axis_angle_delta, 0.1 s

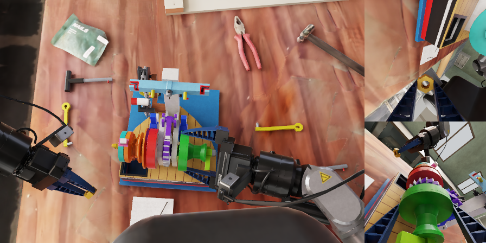R 314 -29 136, 35 92 -16, 64 -11 76, 90. L 248 203 99, -36 -69 -63, 11 -70 70, 28. Camera 134 -7 775, 37 -3 -93, -7 -100 0

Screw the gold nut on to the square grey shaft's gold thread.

right position: 0.0 0.0 0.0; gripper: 7.4
left position: 2.0 -0.9 0.7; rotation: 0.06 0.67 0.74 18.9; gripper: 1.2
